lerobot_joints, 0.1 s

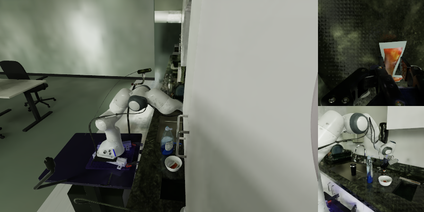R joints -20 37 9 -94 17 130 -100, 686 -88 29, 8 30 -95, -97 25 0, 29. Camera 388 -977 902, -2 88 -47, 100 3 0
{"j1.pos": -19.9, "j2.pos": 36.9, "j3.pos": 8.9, "j4.pos": -94.2, "j5.pos": 16.9, "j6.pos": 130.4, "j7.pos": -99.8, "grip.pos": 33}

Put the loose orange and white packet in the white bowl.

{"j1.pos": -23.4, "j2.pos": 24.1, "j3.pos": 8.8, "j4.pos": -107.4, "j5.pos": 22.3, "j6.pos": 132.2, "j7.pos": -99.7, "grip.pos": 1}
